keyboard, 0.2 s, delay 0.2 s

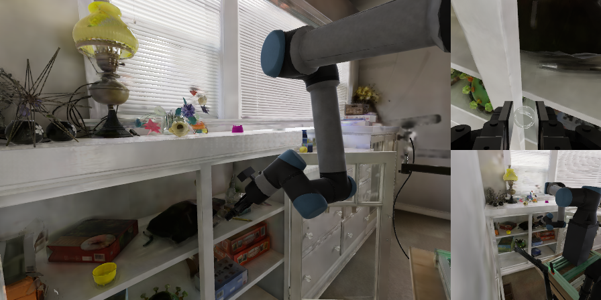R 12 303 724, -66 69 29, 40 0 92, 18. Camera 421, 0 11 99, 100 2 0

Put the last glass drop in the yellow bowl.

> a57 f41 s51 i1 e1 j3 x18
